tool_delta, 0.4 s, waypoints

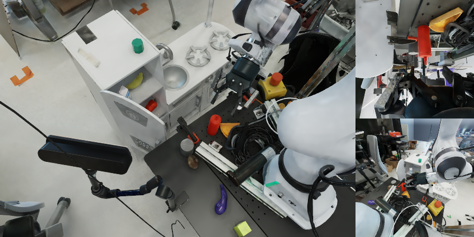R 127 726 390, -50 48 -72, 81 -1 -58, 67. Camera 1212, -2 90 44, 100 2 0

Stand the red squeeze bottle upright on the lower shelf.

R532497548499497498500
